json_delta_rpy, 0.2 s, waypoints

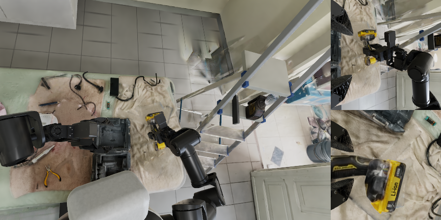R 426 -280 107, 41 9 -91, 39 -92 9, 52. L 332 -29 421, 8 -78 -62, -99 0 -13, 76. Camera 144 5 1239, 33 -29 -90, -10 -96 27

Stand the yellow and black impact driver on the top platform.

{"right": {"position": {"x": -5.7, "y": -30.5, "z": 49.7}, "rotation": {"roll": -4.8, "pitch": -9.3, "yaw": 8.2}, "grip": 0.14}, "left": {"position": {"x": 0.2, "y": 0.1, "z": 0.0}, "rotation": {"roll": 0.0, "pitch": 0.0, "yaw": -0.1}, "grip": 0.83}}
